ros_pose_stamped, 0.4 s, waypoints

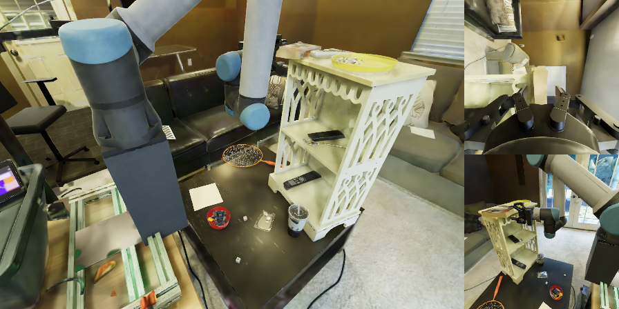R 581 121 759, 97 25 -1, 2 -3 100, 62. Camera -8 -514 907, 40 71 -58, 86 -51 -3
pose: {position: {x: 0.5814, y: 0.1207, z: 0.7586}, orientation: {x: 0.443, y: 0.555, z: 0.563, w: 0.422}}
gripper: {position: 0.0618}

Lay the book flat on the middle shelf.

pose: {position: {x: 0.6110, y: 0.1281, z: 0.7572}, orientation: {x: 0.431, y: 0.559, z: 0.563, w: 0.430}}
gripper: {position: 0.0577}
